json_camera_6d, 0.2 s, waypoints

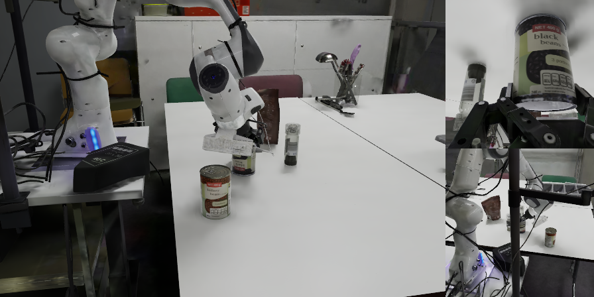R 67 -14 1093, 26 42 87, -93 -12 34, 74. Camera 465, -1 -93 -36
{"arm": {"position": [0.067, -0.014, 1.093], "rotation": [-0.249, 0.898, -0.363, -0.933, -0.122, 0.339], "gripper": 0.074}}

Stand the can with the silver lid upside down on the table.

{"arm": {"position": [0.066, -0.013, 1.093], "rotation": [-0.255, 0.896, -0.363, -0.933, -0.130, 0.336], "gripper": 0.088}}
